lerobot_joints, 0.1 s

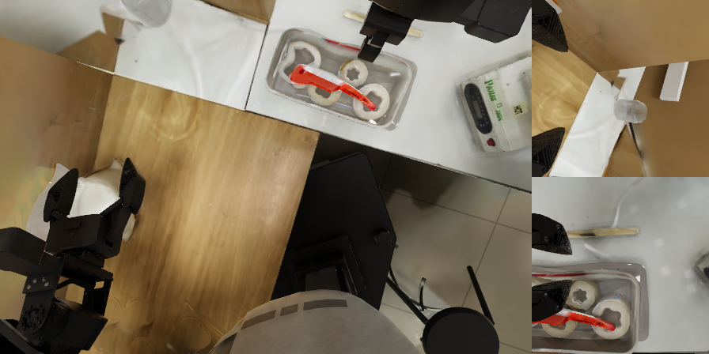R joints -96 -49 106 -100 87 -75 5, 403 -265 105, 0 0 -100, -76 65 0, 32. L joints 24 23 19 -158 62 73 32, 367 221 197, 79 -13 -60, -17 -99 -1, 92. Camera 281 -103 700, -6 15 -99, -35 -93 -12
{"right_j1.pos": -96.1, "right_j2.pos": -49.2, "right_j3.pos": 106.2, "right_j4.pos": -100.2, "right_j5.pos": 87.4, "right_j6.pos": -74.8, "right_j7.pos": 5.2, "right_grip.pos": 35, "left_j1.pos": 24.4, "left_j2.pos": 23.5, "left_j3.pos": 18.9, "left_j4.pos": -158.2, "left_j5.pos": 62.2, "left_j6.pos": 73.5, "left_j7.pos": 31.8, "left_grip.pos": 100}

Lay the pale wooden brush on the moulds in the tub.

{"right_j1.pos": -98.6, "right_j2.pos": -49.4, "right_j3.pos": 109.6, "right_j4.pos": -99.6, "right_j5.pos": 91.2, "right_j6.pos": -72.8, "right_j7.pos": 0.2, "right_grip.pos": 35, "left_j1.pos": 24.4, "left_j2.pos": 23.5, "left_j3.pos": 18.9, "left_j4.pos": -158.2, "left_j5.pos": 62.2, "left_j6.pos": 73.5, "left_j7.pos": 31.8, "left_grip.pos": 100}
